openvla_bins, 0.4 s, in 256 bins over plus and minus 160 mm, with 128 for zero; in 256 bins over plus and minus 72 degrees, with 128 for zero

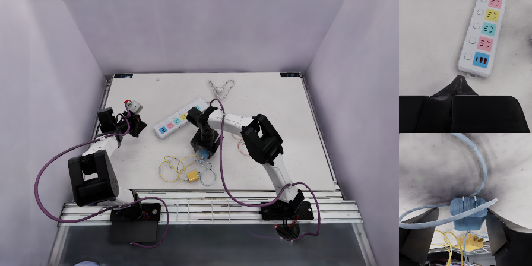R 19 90 1033, 2 51 86, 87 42 -26, 69. L -250 -40 997, 55 -40 73, 80 49 -34, 0. Camera 946, -2 -51 -86

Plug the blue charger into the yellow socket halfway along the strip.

129 117 107 128 128 128 214 128 128 128 128 128 128 0
